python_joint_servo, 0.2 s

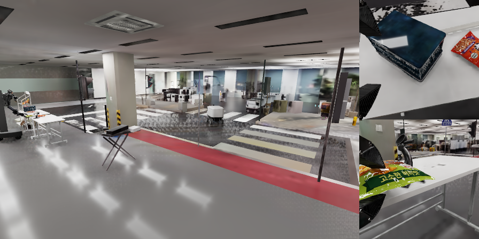R joints 28 -35 -12 -62 -154 -6 27, 217 -754 35, 65 -69 -32, -22 23 -95, 44. L joints -138 136 -121 -142 -15 -1 -83, 314 398 355, 48 -12 -87, -84 21 -50, 79. Camera -1186 -7449 1100, 77 60 -22, 62 -79 0
right.servo_j([0.481, -0.609, -0.201, -1.079, -2.692, -0.113, 0.470])
right.gripper.move(0.044)
left.servo_j([-2.405, 2.372, -2.107, -2.487, -0.261, -0.024, -1.453])
left.gripper.move(0.079)

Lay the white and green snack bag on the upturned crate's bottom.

right.servo_j([0.567, -0.602, -0.261, -1.214, -2.692, -0.159, 0.496])
right.gripper.move(0.039)
left.gripper.move(0.080)
